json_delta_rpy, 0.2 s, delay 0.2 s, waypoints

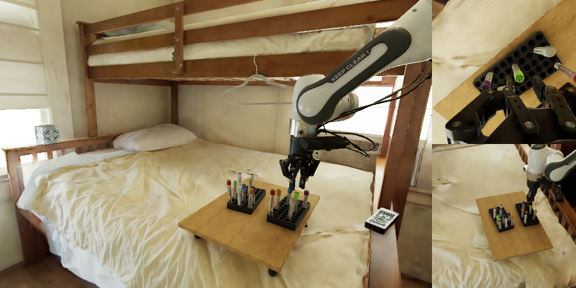R 513 -97 325, 1 0 -100, 47 88 0, 35. Camera 194 599 617, 69 -69 -22, -70 -71 3

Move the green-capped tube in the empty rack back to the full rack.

{"arm": {"position": {"x": -1.4, "y": -1.4, "z": -30.0}, "rotation": {"roll": -0.2, "pitch": 0.7, "yaw": -0.2}}}
